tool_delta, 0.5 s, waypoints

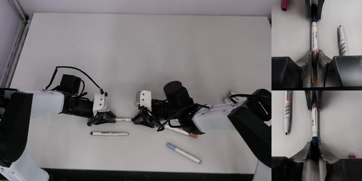R 4 762 279, -91 42 5, 5 0 100, 13. L -83 762 284, 91 41 -4, -4 -1 -100, 9. Camera 780, 0 89 46, 100 0 0

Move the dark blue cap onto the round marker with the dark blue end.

R487504482492496506487 L491494487507497497491
